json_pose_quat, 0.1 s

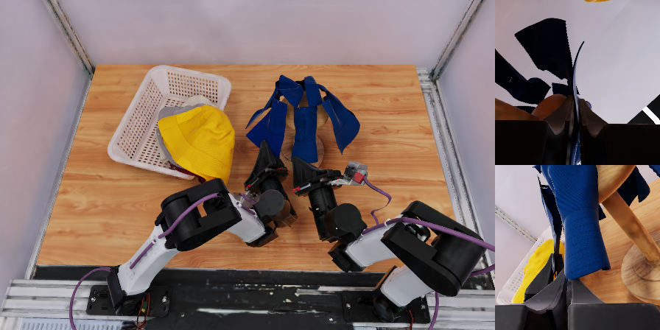R 298 -97 183, 95 22 20, 30 -69 -66, 2. L 350 -14 157, 91 40 1, -30 65 70, 6. Camera -161 -6 962, 50 3 -87, 3 -100 -2
{"right": {"position": [0.298, -0.097, 0.183], "rotation": [0.359, -0.612, 0.160, -0.686], "gripper": 0.002}, "left": {"position": [0.350, -0.014, 0.157], "rotation": [0.588, 0.126, 0.692, 0.400], "gripper": 0.006}}

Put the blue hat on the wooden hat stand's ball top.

{"right": {"position": [0.291, -0.087, 0.163], "rotation": [0.370, -0.640, 0.137, -0.659], "gripper": 0.000}, "left": {"position": [0.353, -0.017, 0.150], "rotation": [0.588, 0.111, 0.694, 0.400], "gripper": 0.000}}
